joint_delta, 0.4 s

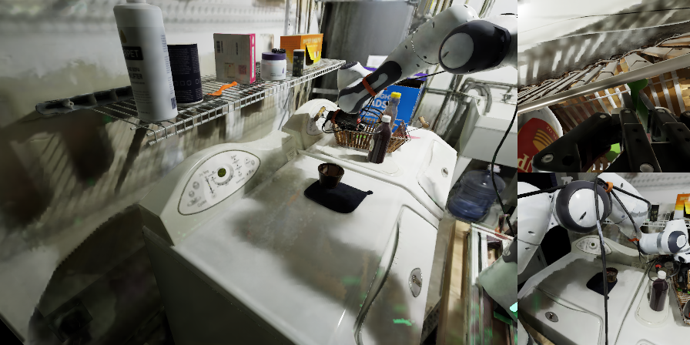R joints -27 43 -9 -85 -20 131 76, 568 -470 40, -14 -32 -94, 99 -13 -11, 8. Camera 287 661 505, 49 -69 -53, -80 -59 3

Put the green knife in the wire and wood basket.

R500500500500500500500516
